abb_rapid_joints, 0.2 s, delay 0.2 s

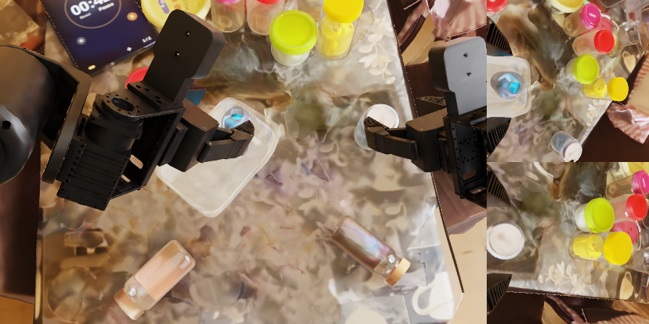R joints -7 -45 -1 -132 -107 73 -61, 415 -227 117, 62 16 -77, 26 -97 1, 73. L joints -68 46 -62 -125 119 57 54, 415 15 181, 46 -46 -76, -70 -71 0, 69. Camera 146 18 746, 33 -4 -94, -11 -99 0
T_ROB_R: MoveAbsJ [-6.6,-45.2,-0.7,-132.0,-107.0,73.2,-60.8], vmax, fine, tool0;
T_ROB_R: g_MoveTo 73.4;
T_ROB_L: MoveAbsJ [-68.0,46.3,-62.5,-124.7,119.2,56.8,54.1], vmax, fine, tool0;
T_ROB_L: g_MoveTo 69.1;

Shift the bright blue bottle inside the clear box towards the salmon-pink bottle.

T_ROB_R: MoveAbsJ [-6.6,-45.3,-0.7,-132.1,-107.0,73.1,-60.7], vmax, fine, tool0;
T_ROB_R: g_MoveTo 73.7;
T_ROB_L: MoveAbsJ [-65.9,45.3,-63.4,-123.8,114.5,56.2,52.0], vmax, fine, tool0;
T_ROB_L: g_MoveTo 68.2;
